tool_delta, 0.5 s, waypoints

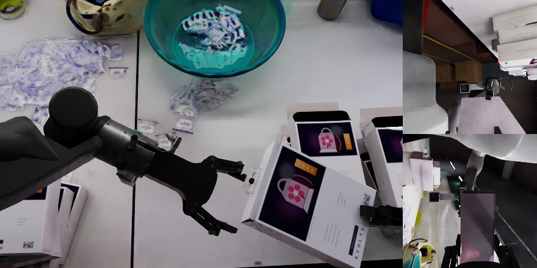R 235 528 95, -95 -28 10, 27 -96 -11, 48. L 55 516 108, 89 29 -36, 38 0 93, 70. Camera 803, 1 92 39, 100 -1 0

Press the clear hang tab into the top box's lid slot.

R501500500500499500458 L490500489500500500501
